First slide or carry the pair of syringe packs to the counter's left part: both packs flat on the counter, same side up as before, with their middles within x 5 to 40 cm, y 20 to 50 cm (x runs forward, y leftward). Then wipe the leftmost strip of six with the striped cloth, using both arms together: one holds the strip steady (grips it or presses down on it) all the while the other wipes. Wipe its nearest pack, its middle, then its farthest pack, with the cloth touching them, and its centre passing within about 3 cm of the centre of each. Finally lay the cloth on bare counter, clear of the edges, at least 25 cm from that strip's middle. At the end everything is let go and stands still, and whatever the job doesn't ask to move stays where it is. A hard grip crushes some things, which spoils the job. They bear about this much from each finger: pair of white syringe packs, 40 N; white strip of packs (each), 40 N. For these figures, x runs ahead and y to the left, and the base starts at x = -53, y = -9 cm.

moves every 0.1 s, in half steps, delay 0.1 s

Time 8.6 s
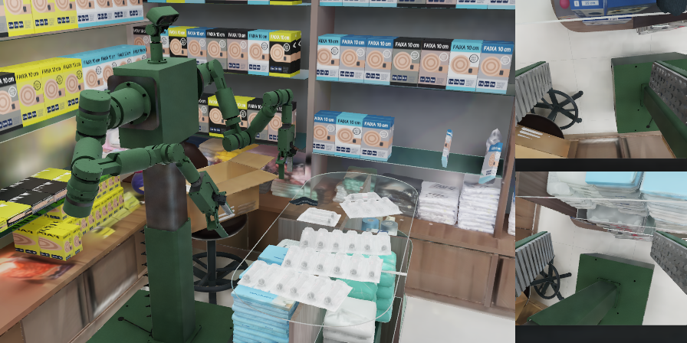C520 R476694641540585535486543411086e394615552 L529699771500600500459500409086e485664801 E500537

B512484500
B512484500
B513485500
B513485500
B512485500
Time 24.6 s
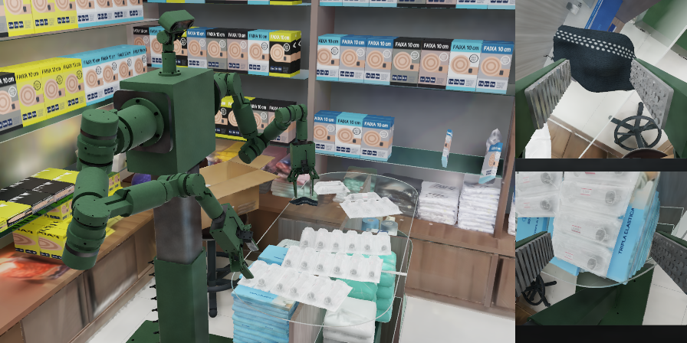C520 R497694580540585535486543411086e415615490 L546709743505600500402505480057e500665786 E500537

L500510500
L500508500
L500506500500500500460
L498502501500500500460
L498500501500500500465
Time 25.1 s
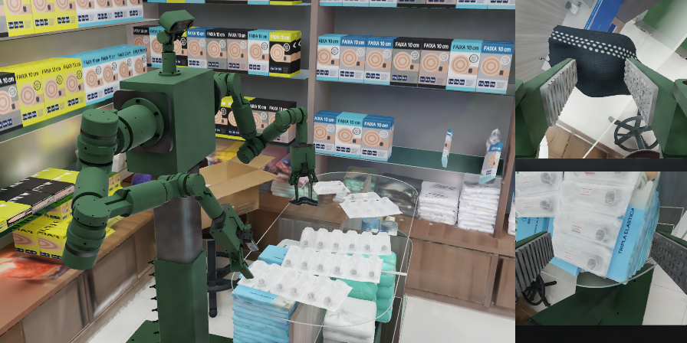C520 R497694580540585535486543411086e415615490 L546711743505600500402505480037e499665787 E500537

L500500500500500500474
L500498500500500500474
L500498500500500500474
L500472500
L500446500
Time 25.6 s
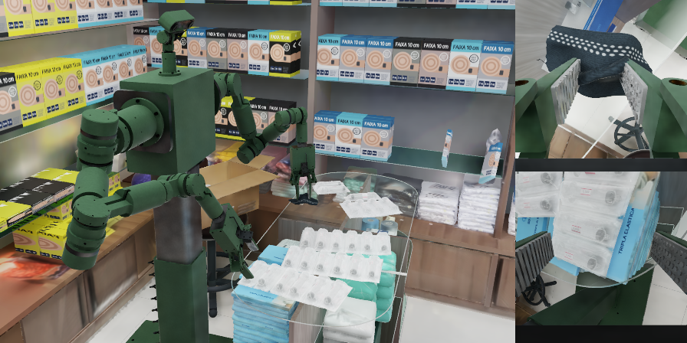C520 R497694580540585535486543411086e415615490 L545708743505600501402505480037e502664785 E500537

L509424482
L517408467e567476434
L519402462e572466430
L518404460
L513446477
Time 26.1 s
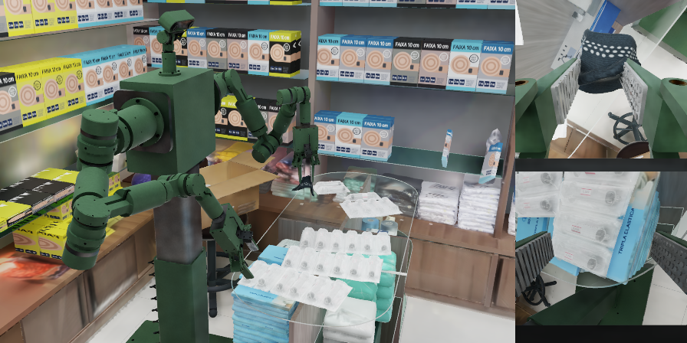C520 R497694580540585535486543411086e415615490 L548685736505600501402505480020e515659773 E500537

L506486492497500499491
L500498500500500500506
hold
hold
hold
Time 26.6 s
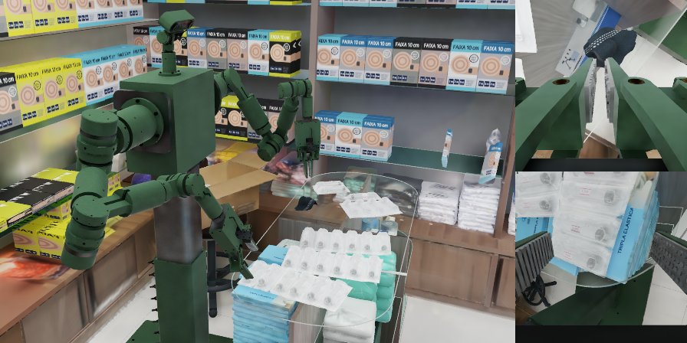C520 R497694579540585535486543411086e415615490 L549683735505600500402505481008e519656769 E500537

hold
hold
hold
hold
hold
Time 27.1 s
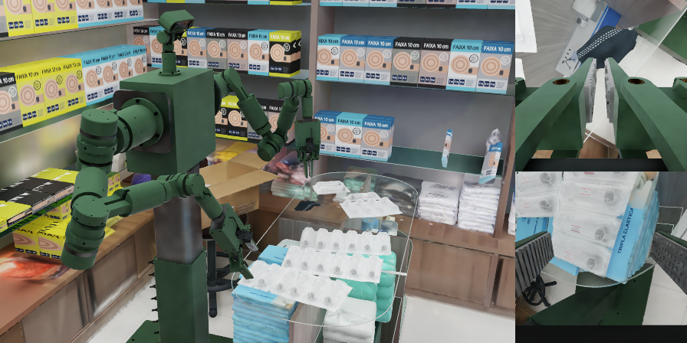C520 R497694579540585535486543411086e415615490 L549683735505600501402505480008e519656769 E500537

hold
L500502500500496500500e499500503
L498508501500488500500e495504504
L498518501500478500500e492508507
L496524499500466500500e489508510
L494528500501458502500e487510511
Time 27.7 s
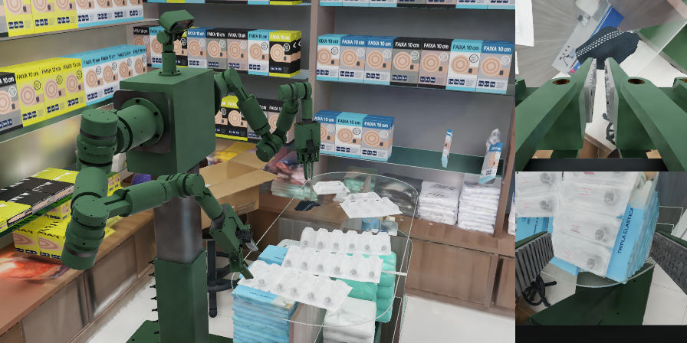C520 R497694579540585535486543411086e415615490 L549686734505600501407505464008e517658770 E500537

L494534500500456500500e484512514
L492536501502454499500e482512516
L492536501502452499500e484512514
L492534501501454497500e482512515
L491530503500460500500e484510514
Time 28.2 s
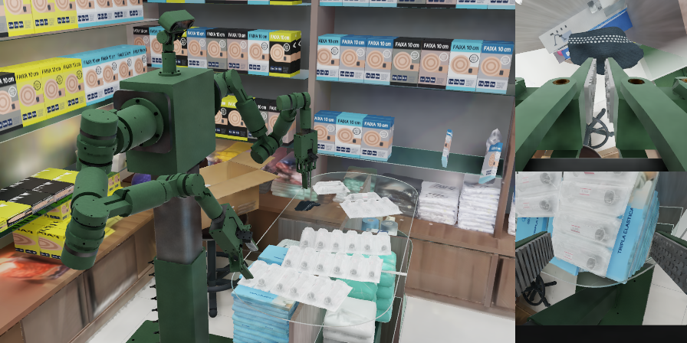C520 R497694579540585535486543411086e414615490 L547696734505600504433507426008e513661774 E500537

L492526503500466500500e487508511
L494520502502474499500e490506508
L496512501500486500500e493502504
L498504501e497502503
hold
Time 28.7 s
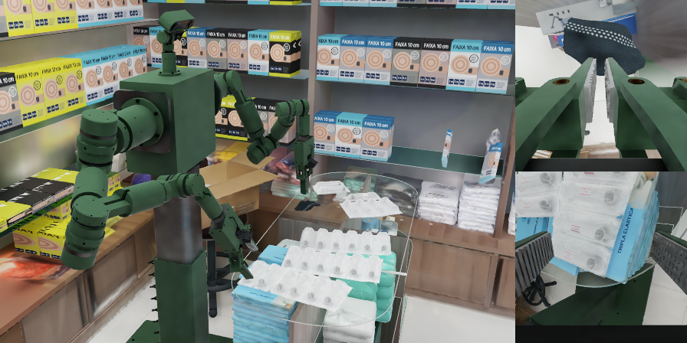C520 R497694579540585535486543411086e414615490 L546700735504600505448506415008e511662776 E500537

hold
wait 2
L500500500500500500540
L500500500500500500540
L500500500500500500539
L500500500500500500520
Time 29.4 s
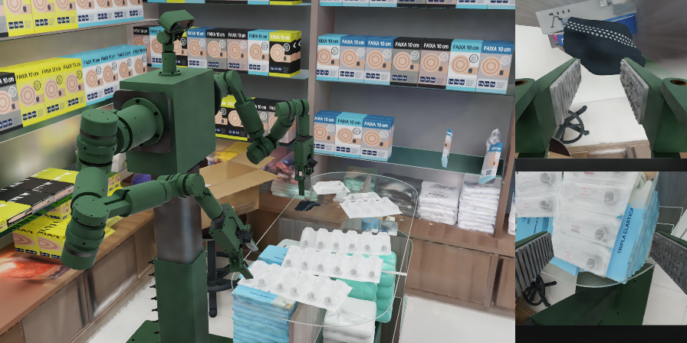C520 R497694579540585535486543411086e414615490 L546700735504600505448506415049e510662776 E500537

L500500500500500500509
hold
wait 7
L503510497
L507522496
L507524496
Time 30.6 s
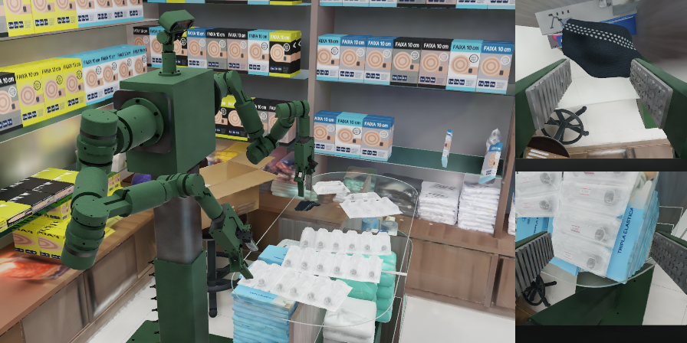C520 R497694579540585535486543411086e414615490 L547703734504600505448506415056e510663777 E500537

L507524496502502499500
L507524496
L505520496
L502516499
L501514502
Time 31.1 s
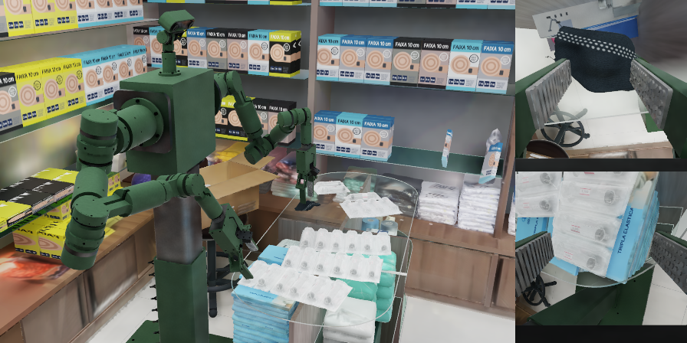C520 R497694579540585535486543411086e414615490 L548709733505600506448507415056e508663778 E500537

L500510500
L500508500
L500504500500500500460
L498502501500500500460
L500500500500500500465
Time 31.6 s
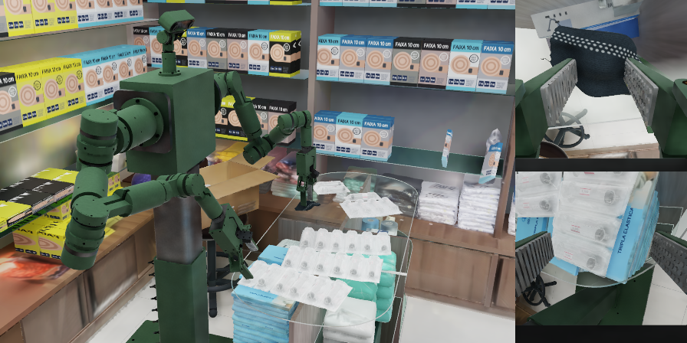C520 R497694579540585535486543411086e414615490 L548711733505600506448507415037e507664779 E500537

L500500500500500500474
L500500500500500500474
L500498500500500500474
L500472500
L500446500
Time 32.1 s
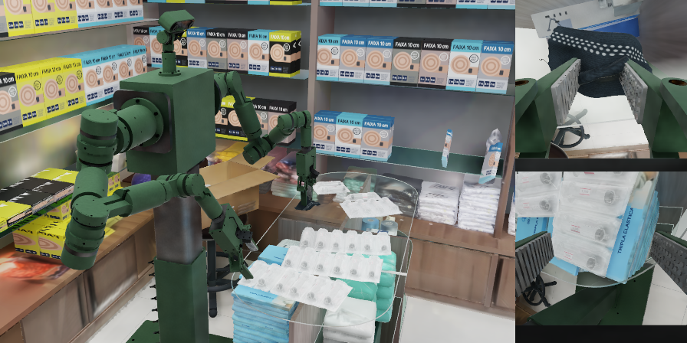C520 R497694579540585535486543411086e415615490 L548708733504600506448507415037e509663776 E500537

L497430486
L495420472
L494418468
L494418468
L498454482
